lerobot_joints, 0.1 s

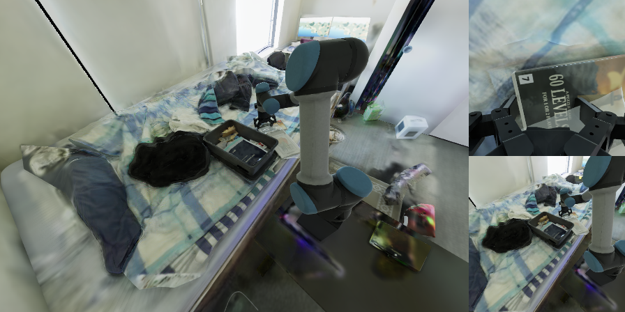R joints -212 -59 104 -134 -99 7, 549 -227 51, -11 -11 -99, -62 -77 16, 70. Camera 63 505 769, 48 -44 -76, -70 -71 -4
{"j1.pos": -211.8, "j2.pos": -58.7, "j3.pos": 104.4, "j4.pos": -133.7, "j5.pos": -98.7, "j6.pos": 7.1, "grip.pos": 82}

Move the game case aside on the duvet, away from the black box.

{"j1.pos": -213.2, "j2.pos": -57.8, "j3.pos": 102.8, "j4.pos": -131.8, "j5.pos": -99.3, "j6.pos": 13.4, "grip.pos": 82}
